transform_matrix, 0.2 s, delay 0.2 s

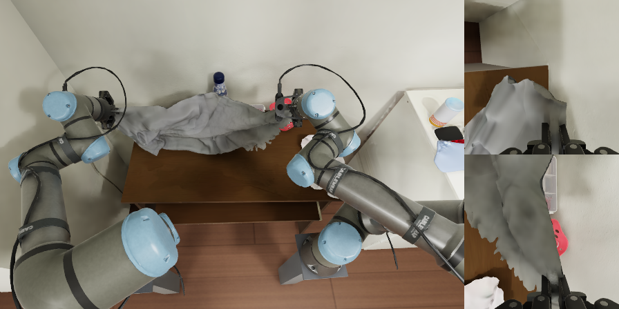R 462 -276 297, 62 -4 -79, 78 -5 62, 10. L 503 373 295, 61 -4 -79, 79 -4 61, 10. Camera -154 -11 1048, 51 -3 -86, -7 -100 0
right matrix: 0.060 0.785 0.617 0.462 0.998 -0.048 -0.036 -0.276 0.002 0.618 -0.786 0.297; gripper: 0.010
left matrix: 0.060 0.788 0.613 0.503 0.998 -0.043 -0.042 0.373 -0.007 0.614 -0.789 0.295; gripper: 0.010

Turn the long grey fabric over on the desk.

right matrix: 0.060 0.784 0.618 0.462 0.998 -0.048 -0.036 -0.276 0.002 0.619 -0.785 0.297; gripper: 0.000
left matrix: 0.060 0.788 0.613 0.503 0.998 -0.043 -0.042 0.373 -0.007 0.615 -0.789 0.295; gripper: 0.000
